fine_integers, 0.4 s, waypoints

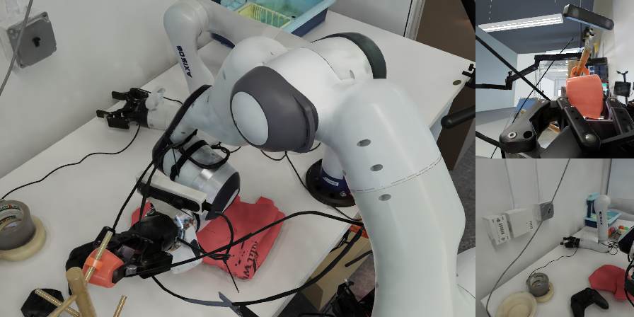R 410 259 283, -36 82 45, 92 40 1, 39. Camera -79 414 974, 55 -47 -69, -65 -76 0
40982,25887,28322,-6310,-9829,-10356,3926

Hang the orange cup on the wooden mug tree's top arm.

41025,25697,28691,-6349,-9869,-10369,0
